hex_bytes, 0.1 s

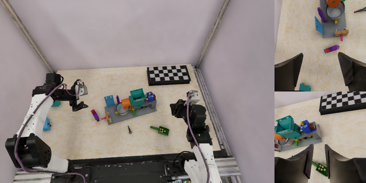R 201 756 427, -26 29 92, 94 31 16, 30. L -289 750 467, 71 61 35, 23 27 -94, 90. Camera 983, 0 83 56, 100 0 0

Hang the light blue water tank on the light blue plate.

800800800800800800A9A79D7EC7797E57577E8000
